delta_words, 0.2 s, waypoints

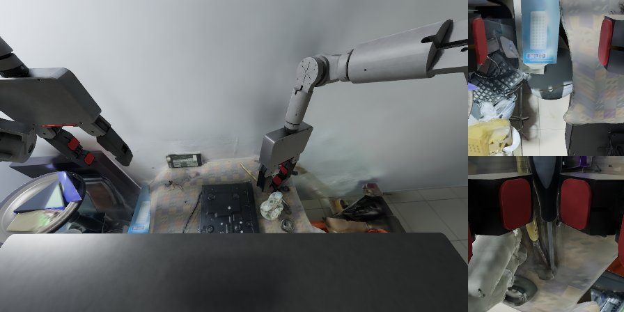R 168 617 308, -2 98 -18, 85 12 52, 3. L -424 439 316, 2 100 -1, 100 -2 1, 106. Base. Head 0 52. Camera 637, 1 79 61, 100 -1 0

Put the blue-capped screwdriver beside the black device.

R right 4 up 5 near 1 tipaway 0 close 3 L right 0 tipaway 0 B500500500
